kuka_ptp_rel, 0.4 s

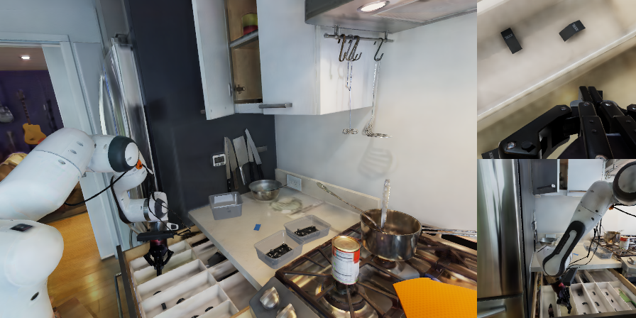R joints 29 56 5 -96 -11 124 -2, 429 276 -119, -36 -31 -88, -66 75 0, 4. Camera 6 -579 580, 75 62 -25, 62 -78 -9

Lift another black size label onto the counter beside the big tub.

PTP_REL {A1 0.03, A2 -0.06, A3 -0.05, A4 -0.07, A5 0.04, A6 0.04, A7 -0.08}
GRIP(0.0)
